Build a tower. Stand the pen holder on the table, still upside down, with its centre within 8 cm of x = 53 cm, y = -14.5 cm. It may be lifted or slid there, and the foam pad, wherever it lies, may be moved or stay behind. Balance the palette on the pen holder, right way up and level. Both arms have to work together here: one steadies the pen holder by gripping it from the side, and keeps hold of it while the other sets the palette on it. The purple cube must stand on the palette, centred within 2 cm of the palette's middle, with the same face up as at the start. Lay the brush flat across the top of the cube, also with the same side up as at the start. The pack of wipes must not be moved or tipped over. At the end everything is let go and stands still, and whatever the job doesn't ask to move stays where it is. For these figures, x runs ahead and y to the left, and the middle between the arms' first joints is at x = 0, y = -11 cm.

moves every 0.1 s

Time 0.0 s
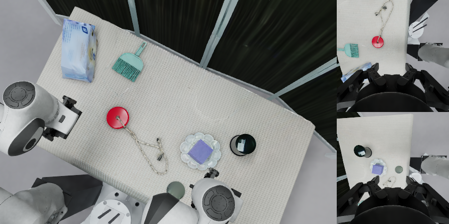C579 R526738234500600501453501412085e470655128 L414741288498600497454496411085e359655186

R503502500497504502500 L509504500499500498460
R507503501495508504500 L518508500498500497460
R512506502491513508500 L532514500497501494460
R516508502487517511500 L542520499495501493460
R515508503488515511500 L538520499495501494460
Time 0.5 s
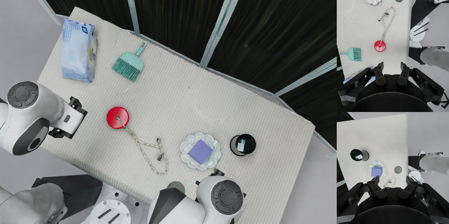C579 R529739233496600496444494417085e472653133 L421743288504600496453498412051e359653189

R517510506487516512500 L540522499494501494461
R519511507487517512500 L543522500494500494470
R517510507488516512500 L540519501495500494479
R519511508488516512500 L543520501494501494488
R520512508487517513500 L546521502494501493500
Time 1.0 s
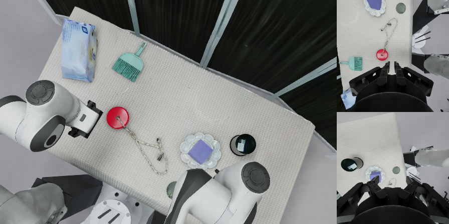C579 R536742234484598485432478430085e480648148 L434750287512599491452498412016e363650198

R517510507488516512500 L542519502494501494500
R518511508488517512500 L544521502494501493500
R519512508487517512500 L546522502494502493500
R517510508488516511500 L541520502495502494500
R518511508488516512500 L543521502495502493500
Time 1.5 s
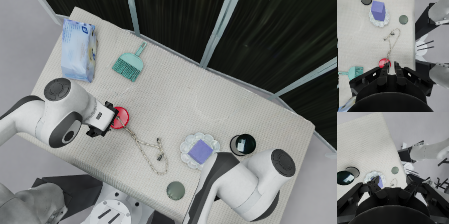C579 R542746235470593477424462447085e490647162 L448756287520597486452498412016e369648209

R519512509487517513500 L546522503495502493500
R517511508488516512500 L542520503495502493500
R519512509488517512500 L544522503495502493500
R520513509487518512500 L546523503495502493500
R517511509489516511500 L542521503495502493500
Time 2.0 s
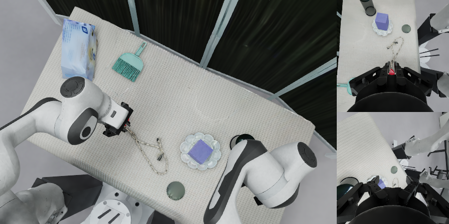C579 R548750236457586473421449465085e499649173 L461761287528594482451498413016e376647217

R519512509488516511500 L544523503495502494500
R520513510487517512500 L546524503496502494500
R517511509488515511500 L542522503496502494500
R519513510488516512500 L544524502496502494500
R520514510488517512500 L546526502496502493500
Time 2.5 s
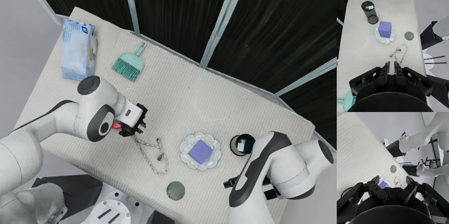C579 R555755238442576472423437489085e511655185 L476767287536590477450498413016e386648227

R518512510489516511500 L542524502497502494500
R520513510488516511500 L543527502496502494500
R520514510487517512500 L545529501496502493500
R518512510489515511500 L541527501496502493500
R519514511488516512500 L542530500496502493500
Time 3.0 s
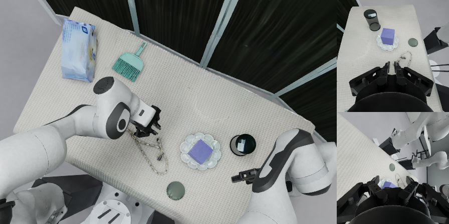C579 R561760239429566476431429511085e522663194 L490775286543586472448498414016e396652235

R520515511488517512500 L544532500496502492500
R518513511489515511500 L540529500497501493500
R520514511488516511500 L540532498496501492500
R521515511488517512500 L541535497496501491500
R519513510489515511500 L537532497496501491500
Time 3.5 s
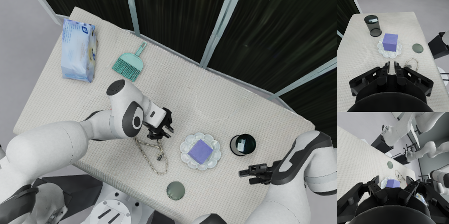C579 R567765242418555483443425533085e533674199 L502783284550580467447498415016e406658243

R521516511488516512500 L536536496496501491500
R523518512486518513500 L536539495495502490500
R518514510489514510500 L528531498496501492500
R519516510488515511500 L523528499497501493500
R520517511487517512500 L520525500497500493500
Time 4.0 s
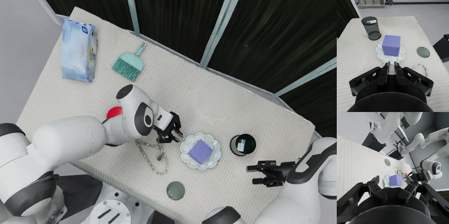C579 R573771244410543493460425552085e543686201 L511794281556574462446498416016e414665250

R521518514485519514500 L515517501498500494500
R523521513485521515500 L511512502499500496500
R523523512484521515500 L508507503
R522523512484521516500 L506504503
R520522512484521516500 L506503502
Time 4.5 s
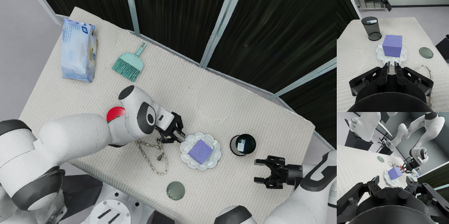C579 R579779248405529512488432573085e552699199 L513796281558572462446499416016e416667253

R518521513485521515500 L505504502
R516520513485520515500 L504505501
R515519513485520515500 L502505501
R514519514484521515500 L501503501
R513520515484521514500
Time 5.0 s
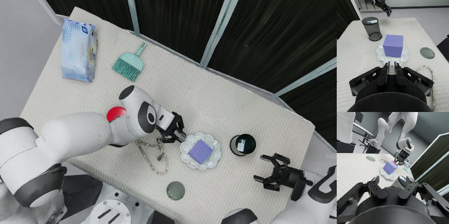C579 R584786252407517533519447583085e557708196 L514797281559571461446499416016e416668254

R511520516484522514500
R508520516484523514500
R504519515484523514500
R502518515484523515500
R499515514484524515500
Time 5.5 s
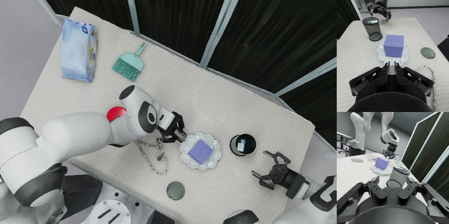C579 R587794258416511553548469582085e558710195 L514797281559571461446500416016e416668254

R498512513485523514500
R497505509488518510500
R495502509489516509500
R494500510489515509500
R494500511489516509500
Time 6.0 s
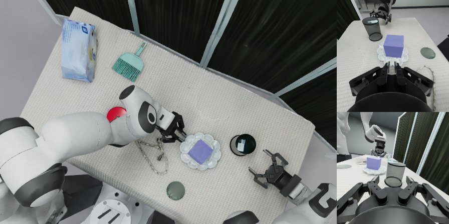C579 R587798261427510568566486574085e557706195 L514797281559571461446500416016e416668254

R493499508491512507500e487479510
R493500507492511506500e487481511
R493501506493510505500
R494502507492511505500
R495501506494509504500
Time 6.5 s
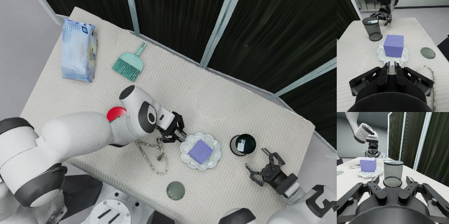C579 R585799264434511574574496567085e554702197 L514797281559571461446500416016e416668254

R496499503495506503500
R498498501497504502500
R499497501498504502500
R500498501498504501500
R499498501498503501500
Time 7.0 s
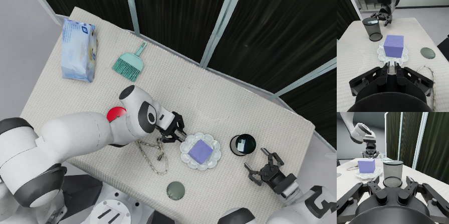C579 R585799264436511576577499564085e553700198 L514797281559571462446500416016e416668254

R499498501
R499498501
hold
hold
hold
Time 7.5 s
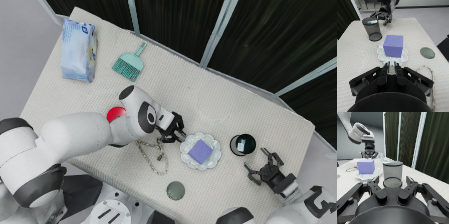C579 R585798264437512577578500563085e552698199 L514797281559571462446500416016e416668254

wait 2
R496501506 L507505496
R492501511 L513510492
R488502517 L517515490
R484501520 L520519489
R484500520 L519522492
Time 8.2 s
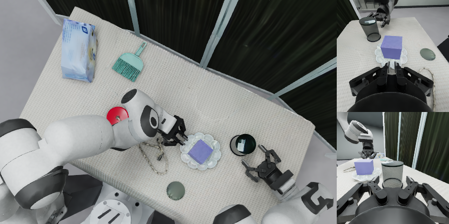C579 R582799268437512577577500563085e551698201 L516799277558571462446499416016e418669253

R485499518 L518521497
R488498514 L516520501
R493497509 L514516503
R494497507 L512514504
R495497507 L511513504
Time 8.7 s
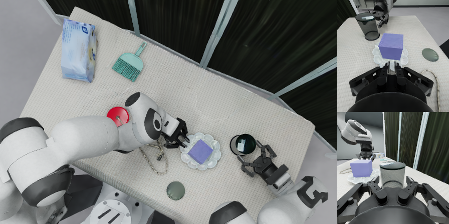C579 R578799272437513577577501564085e549697203 L518803276558572461446498416016e420671254

R494498509502501501500 L511513503
R493498510 L511514503
R492498510e495498505 L511514503
R494499508e496498505 L511512503
R496499505 L511510503
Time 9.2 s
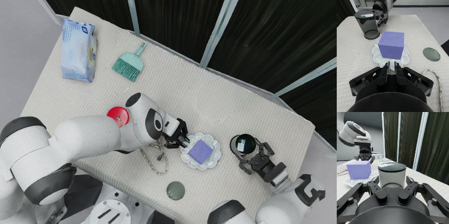C579 R576799275438511577578501563085e548697204 L518805276558572461446498416016e421673255

R498499502 L510509503
L510508503
L509507502
L506506502
L503503501
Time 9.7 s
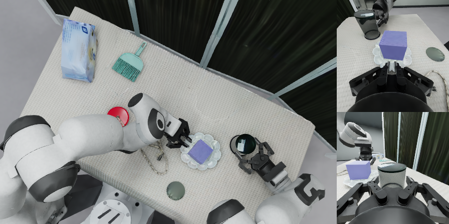C579 R576799275438511577578501563085e548697204 L521807277559571461446499416016e423675256

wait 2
L499497500
L499497500
L498498500
L498498499
L498498499
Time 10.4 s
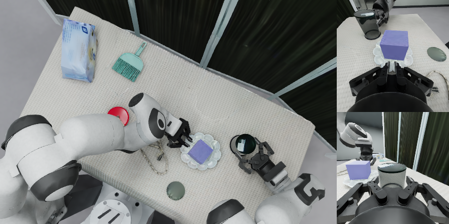C579 R576799275438511577578500563085e548697204 L521807277559571462446500416016e423676257

L498498499
L498498499
L498498499
R500500500500500500460 L498498499500500500484
R500500500500500500460 L498498499500500500484
R500500499500500500460 L498498499500500500487
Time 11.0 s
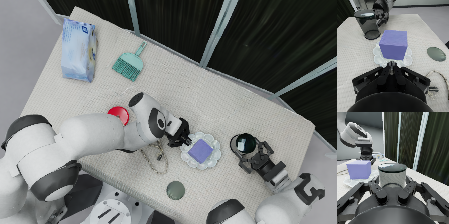C579 R576799275437511577578500563080e548697204 L521807277559571462446500416004e423675257

R500500499500500500460 L498499499
R500500500500500500460 L498499499
hold
hold
hold
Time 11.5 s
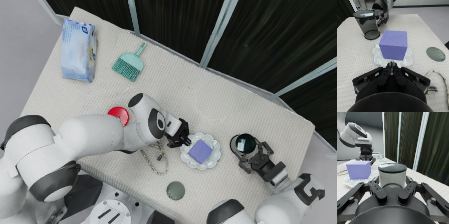C579 R576799275437511577578500563080e548697204 L521807277559571462446500416003e422675256

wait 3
L499490501
L499479502
L494470507
L489463511
L479464518
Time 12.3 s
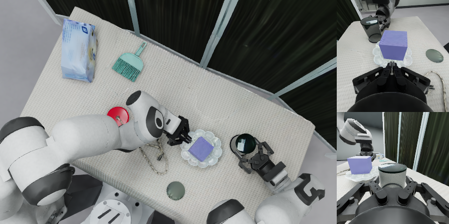C579 R576799275437511577578500563080e548697204 L520799280561571464447503416003e419671255

L472467523497502502497
L471475521497502502497
L469478523497502502497
L468479523497502502497
L471481520496503502497
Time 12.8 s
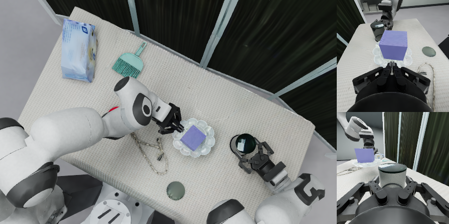C579 R576799275437511577578500563080e548697204 L511790290561571464446504416003e412665254

L470479522496503502497
L469477524496503503497
L472479522497502503497
L471478524497502503497
Re497500505 L470477524497502503497
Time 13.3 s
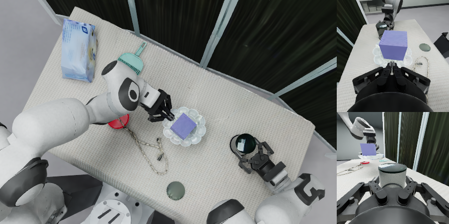C579 R576799275437511577578500563080e547697204 L502782300560571463445504417003e406662254

Re497500505 L472479522496502503497
R500497500 L474481521496502503497
R500495500 L478483519496502502497
R500493500 L483486516497502502497
R500492500 L486488513497502503497
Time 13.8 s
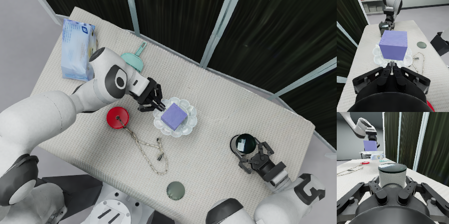C579 R576798275437511577578500563080e547696205 L493776308560571463444504417003e402660253

R500492500 L490491510497502503497
R500492500 L491492508496502503497
R500492500 L492493507496502503497
R499492500 L492494508496502503497
R499492500 L492494508497502503497
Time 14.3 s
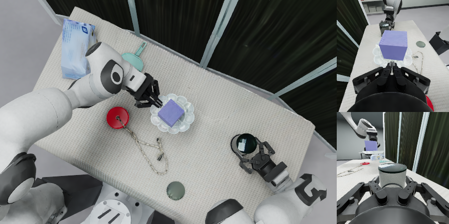C579 R576796275438511577578499563080e546695204 L491774311560571462444503417003e400660253

R499492500 L491493508497501503497
R499493500 L492494507497501503497
R500494500 L493495504496501503497
R500496499 L495496503496502503497
R500497499 L496497501496502503497
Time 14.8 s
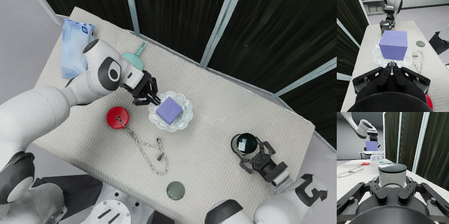C579 R576794275438511577578499563080e546694204 L489773313560571462444504417003e400660254

R499498499 L497498501497502503497
R499498500 L497499501497501503497
R499498500 L497499501497501503497
R500498501 L498499502497501502497
L499500502
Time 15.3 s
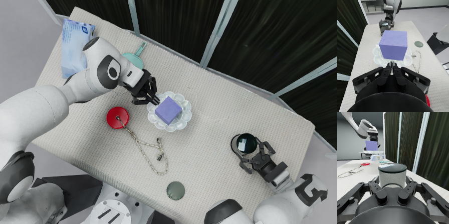C579 R576794275437511577578499563080e545693205 L488772313558571460443501418003e400660254

L501501502
L502503501
L503504500
L503504500
L502503500
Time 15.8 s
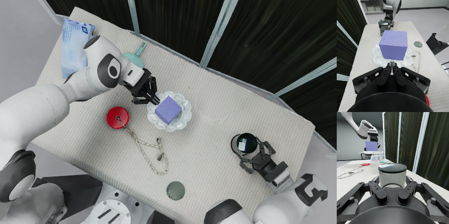C579 R576794275437511577578500563080e545693205 L488772313558571459443499418003e400660254

hold
hold
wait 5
R487501505
R475501509
R461501514
